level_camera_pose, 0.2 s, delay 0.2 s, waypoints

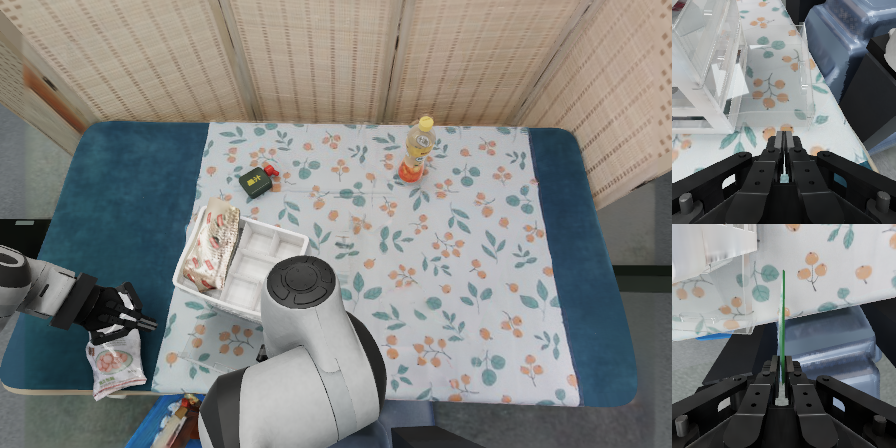R -73 672 11, -11 96 -26, 96 4 -26, 5. L -388 752 110, 67 71 -21, -30 0 -95, 2. Camera 869, -1 92 40, 100 1 0
R482668253489596474596504474005 L403688278567571479470500405002

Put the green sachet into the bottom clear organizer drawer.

R464666250499599485597497475000 L403688278567571479470501405000
